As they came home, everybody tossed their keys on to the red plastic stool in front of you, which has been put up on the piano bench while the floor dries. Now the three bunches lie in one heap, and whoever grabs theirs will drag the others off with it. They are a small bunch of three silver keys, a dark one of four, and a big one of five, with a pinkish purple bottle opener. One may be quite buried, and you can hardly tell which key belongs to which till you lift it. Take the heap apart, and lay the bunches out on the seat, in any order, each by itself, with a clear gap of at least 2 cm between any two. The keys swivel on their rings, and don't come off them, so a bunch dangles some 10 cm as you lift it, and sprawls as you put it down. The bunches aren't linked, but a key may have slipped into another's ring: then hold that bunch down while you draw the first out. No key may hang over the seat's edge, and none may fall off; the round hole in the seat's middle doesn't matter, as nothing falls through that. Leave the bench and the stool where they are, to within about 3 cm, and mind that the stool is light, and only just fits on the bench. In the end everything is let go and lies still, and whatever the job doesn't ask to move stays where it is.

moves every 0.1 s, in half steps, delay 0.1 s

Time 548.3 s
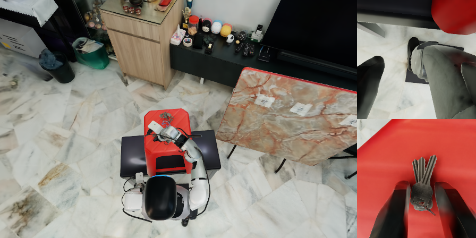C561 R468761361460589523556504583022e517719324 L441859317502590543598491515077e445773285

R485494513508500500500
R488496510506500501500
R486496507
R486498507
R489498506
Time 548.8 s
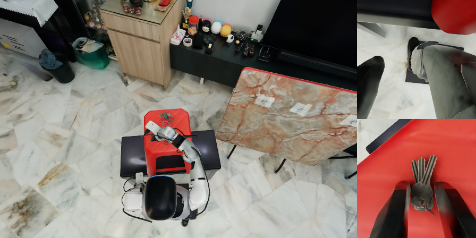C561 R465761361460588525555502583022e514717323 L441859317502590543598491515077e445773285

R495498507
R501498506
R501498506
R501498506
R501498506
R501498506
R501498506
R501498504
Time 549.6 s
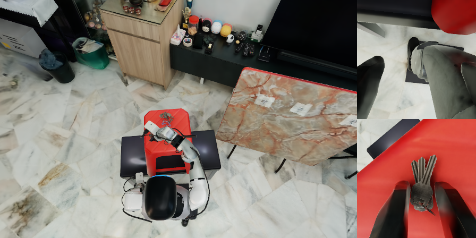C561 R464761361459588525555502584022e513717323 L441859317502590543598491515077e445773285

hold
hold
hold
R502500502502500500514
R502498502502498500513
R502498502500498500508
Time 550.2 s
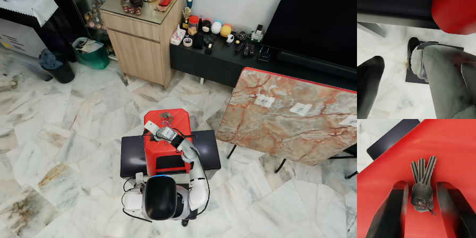C561 R463761361459588525555501584029e513717323 L441860317502590543598491515077e445773285

R504500503
R504500503
hold
R502470500
R502440500
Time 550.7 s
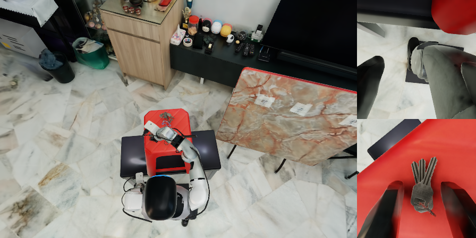C561 R464760362459588525554501584033e513716323 L441860317502590543598491515077e445773285

R510420502502500502508
R524420505501500504508
R549426508503496507522
R569430512504494509518
R577432513506492509527
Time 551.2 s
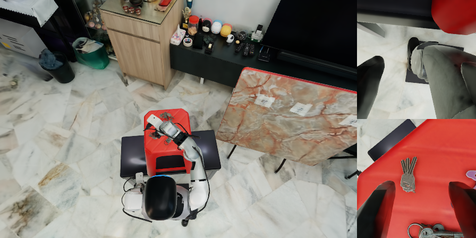C561 R471745364458587527556501583052e516707321 L441860317502590543598491515077e445773285

R572432508506488509519
R538454503505490507510
R513478498504492503500
R493492495502494502500
R493492496
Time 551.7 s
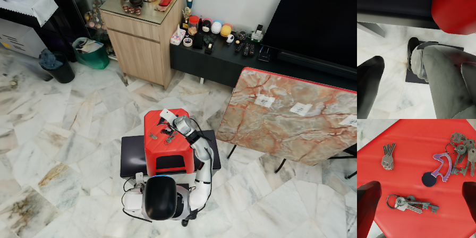C561 R483736366454584528554501584075e527703320 L441860317502590543598491515077e445773285

R492492498
R492490498
R494492499
R496494499
R496496499
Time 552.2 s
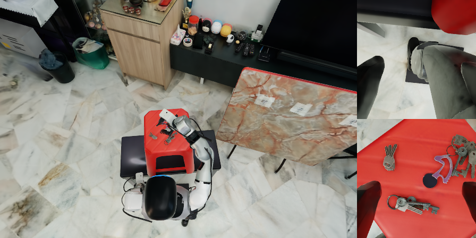C561 R483735366453584528552501585075e527703320 L441860317502590543598491515077e445773285

hold
hold
hold
hold
hold
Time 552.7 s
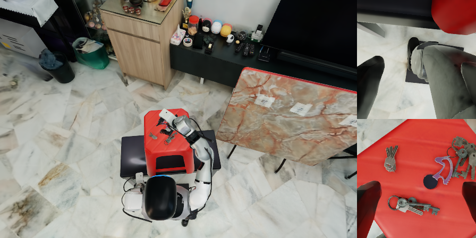C561 R482735366452583528552501585075e527702320 L441860317502590543598491515077e445773285

hold
hold
hold
hold
hold
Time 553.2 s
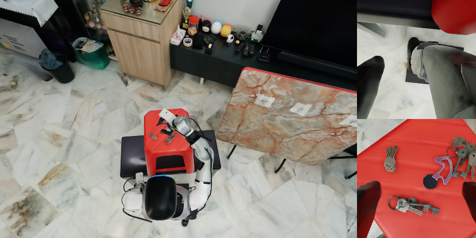C561 R482735366452583528552501585075e527702320 L441860317502590543598491515077e445773285

hold
hold
hold
hold
hold
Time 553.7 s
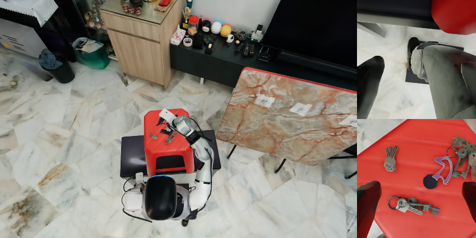C561 R482735366452583528552501585075e527702320 L441860317502590543598491515077e445773285

done
